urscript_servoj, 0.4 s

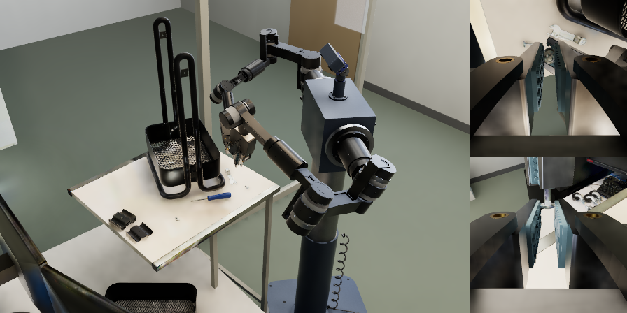R joints -3 38 -100 139 51 -64, 364 10 158, -6 86 -51, 100 5 -3, 11. L joints -25 59 -87 57 -80 86, 364 35 188, 3 -45 -89, 57 -72 39, 8. Camera 539 1559 1251, -9 -82 -56, -99 10 0
servoj([-0.0602, 0.6707, -1.7520, 2.4246, 0.8884, -1.1115]) # right
rq_move(222) # right
servoj([-0.4329, 1.0284, -1.5210, 0.9871, -1.3888, 1.5023]) # left
rq_move(230) # left

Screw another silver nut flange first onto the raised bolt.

servoj([-0.0568, 0.6683, -1.7651, 2.4206, 0.8805, -1.1028]) # right
rq_move(255) # right
servoj([-0.4331, 1.0239, -1.5262, 0.9876, -1.3854, 1.5041]) # left
rq_move(189) # left
